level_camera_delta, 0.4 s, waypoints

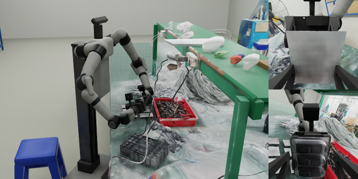R 28 679 1621, 31 -11 94, 89 -33 -33, 70. L 45 712 1648, -35 5 -94, -88 32 35, 58. Camera 840, 0 34 94, 100 0 0

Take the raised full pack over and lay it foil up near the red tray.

R492516468474498507511 L510509509514506487496
